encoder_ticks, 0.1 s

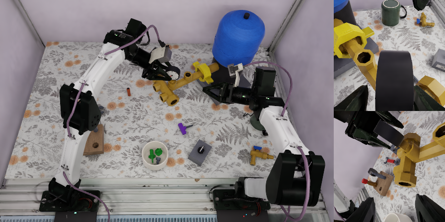R joints -3 75 52 -17 -66 15, 321 -172 251, 37 89 -27, 48 -43 -77, 38. L joints -25 134 136 -68 57 60, 405 -41 234, -15 -85 -50, -99 16 2, 43. Camera -161 4 956, 49 -4 -87, -1 -100 4
2016,2902,2645,1850,1300,2218,38,1761,3573,3596,1279,2694,2735,43

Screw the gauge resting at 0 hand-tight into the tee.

2016,2902,2645,1850,1300,2218,38,1778,3579,3656,1182,2720,2776,44
